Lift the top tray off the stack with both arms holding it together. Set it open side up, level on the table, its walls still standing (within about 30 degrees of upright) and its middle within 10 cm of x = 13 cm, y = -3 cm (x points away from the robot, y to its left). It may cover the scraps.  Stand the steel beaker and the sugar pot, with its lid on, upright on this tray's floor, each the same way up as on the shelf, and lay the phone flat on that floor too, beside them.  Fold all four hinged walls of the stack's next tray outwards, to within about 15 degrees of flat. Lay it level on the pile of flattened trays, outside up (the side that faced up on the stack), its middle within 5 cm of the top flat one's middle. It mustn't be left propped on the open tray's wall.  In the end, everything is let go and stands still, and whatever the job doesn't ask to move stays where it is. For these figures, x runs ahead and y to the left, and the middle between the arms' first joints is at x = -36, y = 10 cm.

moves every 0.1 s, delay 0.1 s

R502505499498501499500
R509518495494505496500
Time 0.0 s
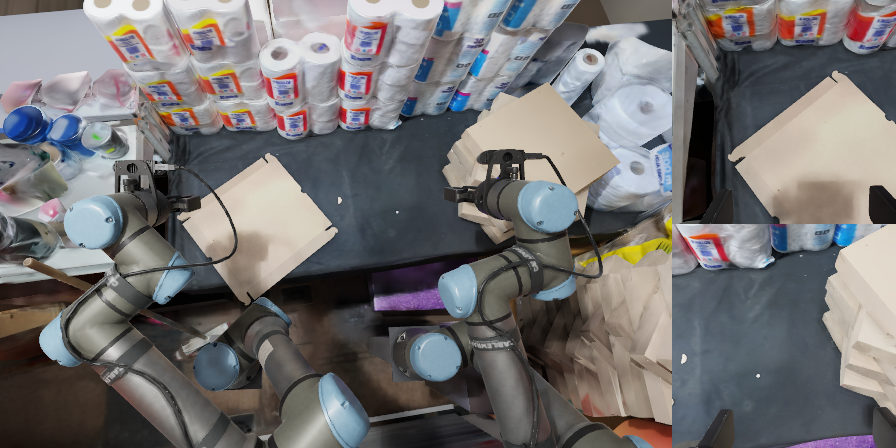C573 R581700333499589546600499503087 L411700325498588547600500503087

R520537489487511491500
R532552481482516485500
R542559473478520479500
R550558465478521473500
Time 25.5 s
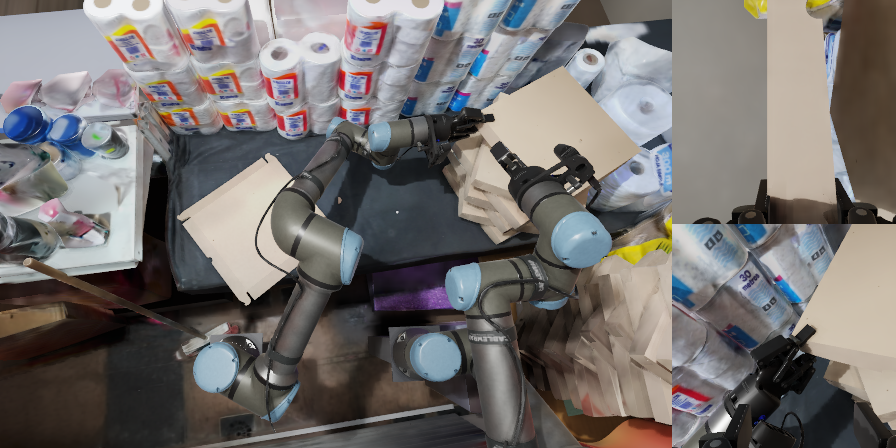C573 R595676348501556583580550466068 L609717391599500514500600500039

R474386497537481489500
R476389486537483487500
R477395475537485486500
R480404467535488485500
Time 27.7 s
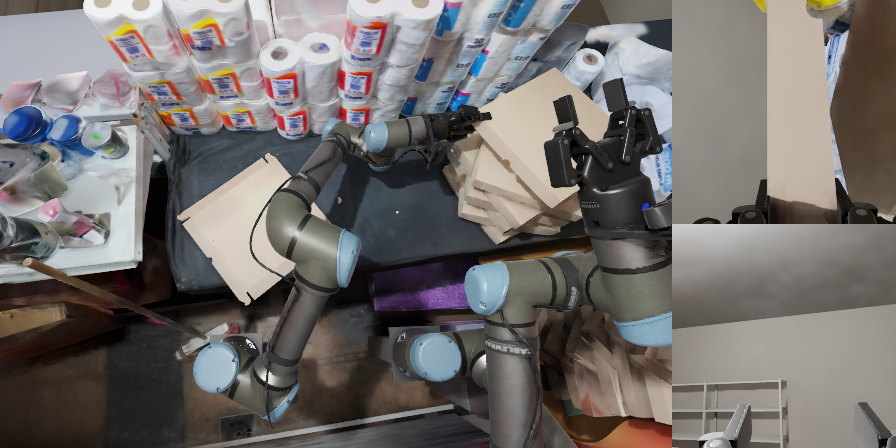C573 R576592324467463587593502537068 L606714390599501517501599488039

L469474490478493497490
L463474487475493496490
L459475482472492495490
L455476477471491494490
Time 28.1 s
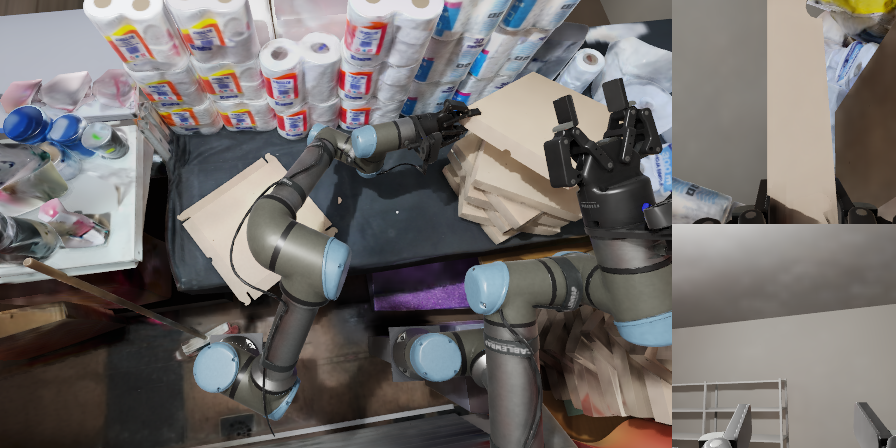C573 R576592324467463587593502537068 L594706386597503525507592460039

L452478471469489493490
L449482465468488492490
L447486460467488490490
L446491455468488489490
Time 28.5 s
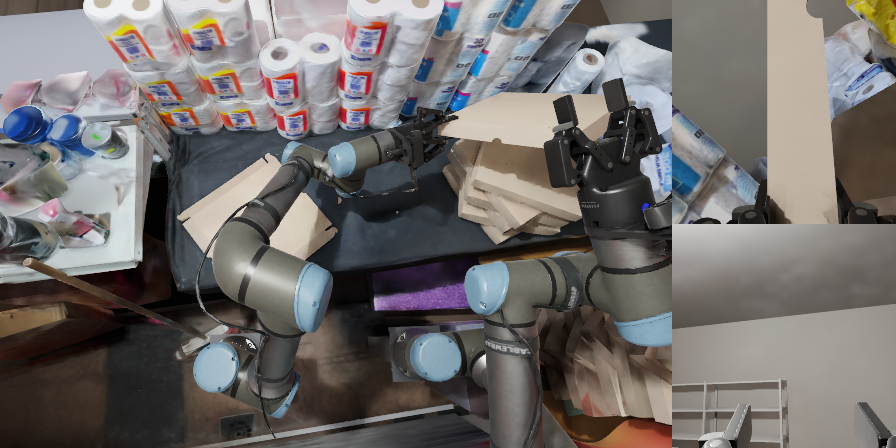C573 R576592324467463587593502537068 L576699375593507536522567430039

L446497451468487489490
L446503447468487489490
L447508445469486488490
L449513444470486487490
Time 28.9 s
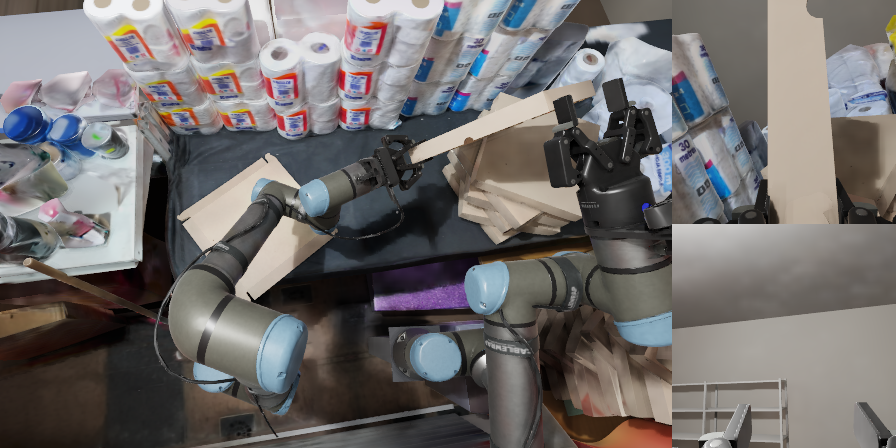C573 R576592324467463587593502537068 L557699356587512547542530414039

L451518442471486487490
L454523443473487487490
L457526445475487487490
L462528449478487488490
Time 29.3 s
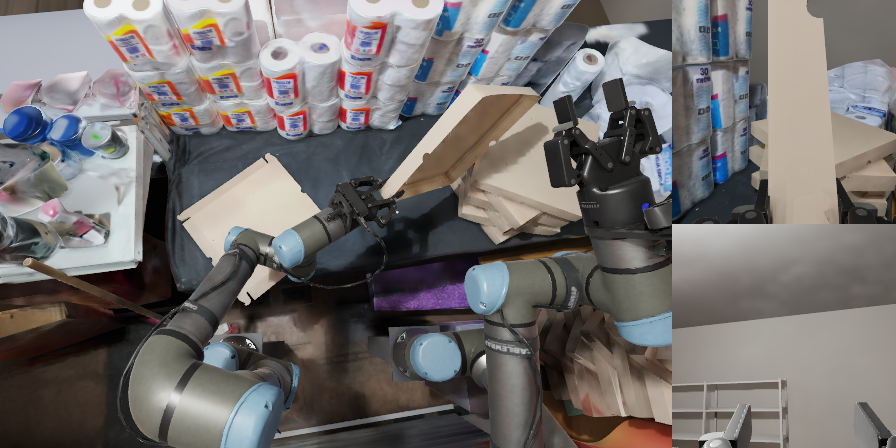C573 R576592324467463587593502537068 L539707335581517556558490419039

L465528453480488489490
L471527458483489490490
L475524464485491491490
L481520471489493492490
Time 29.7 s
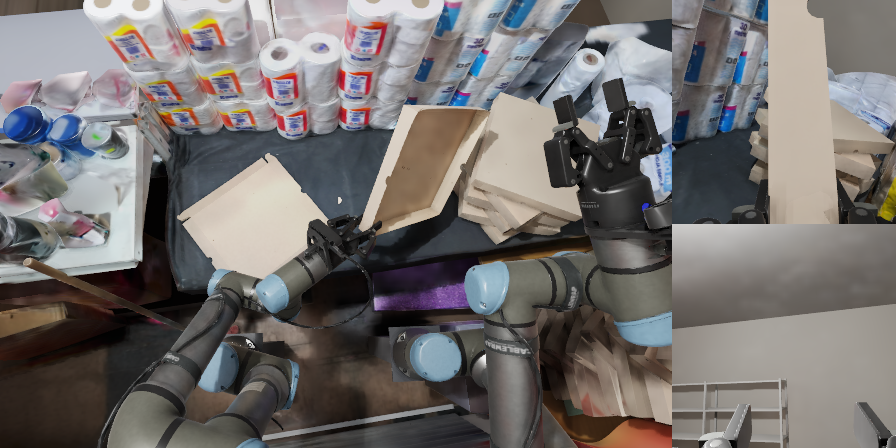C573 R576592324467463587593502537068 L527717318575521563566463435039

L485516479492495494490
L492510487495497497490
L496503495498498499490
hold
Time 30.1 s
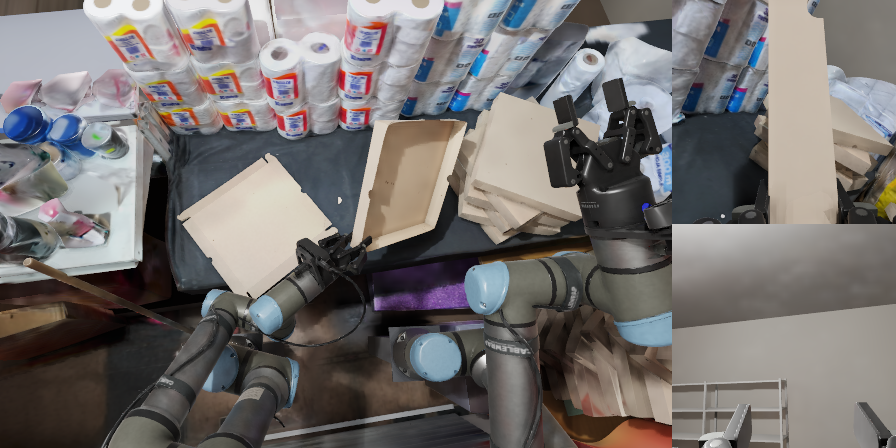C573 R576592324467463587593502537068 L522723311572523565567452443039

hold
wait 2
L500502501499500499490
L501505504496498497490
L503510510492496494490
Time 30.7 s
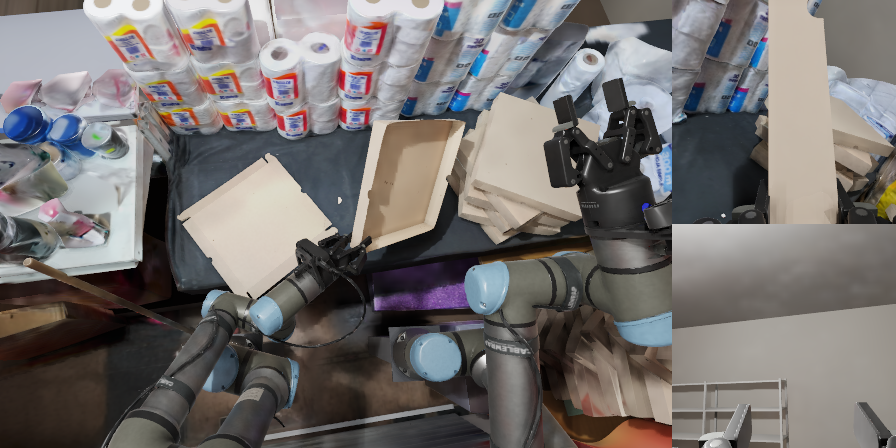C573 R576592324467463587593502537068 L522723311572523566567451444039

L505516515489494492490
L507521519486492489490
L508527520484491487490
L509531520482490485490
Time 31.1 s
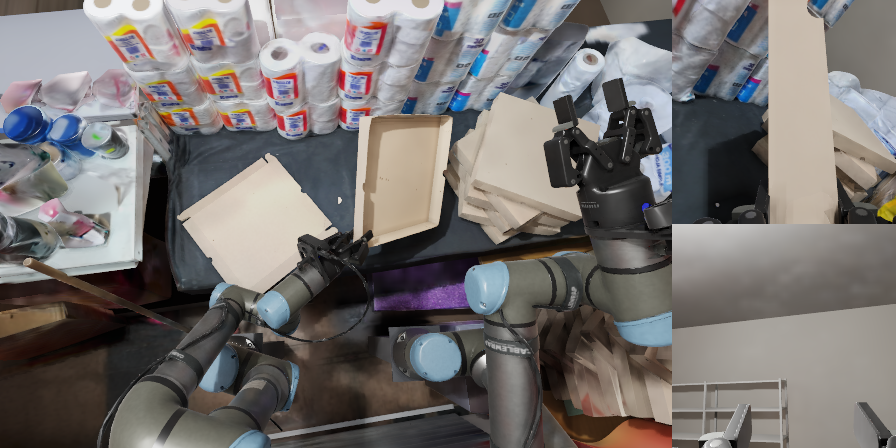C573 R576592324467463587593502537068 L524729317569525568565436458039

L509536519481489484490
L510539517481488483490
L510542515482488483490
L509542512483489484490
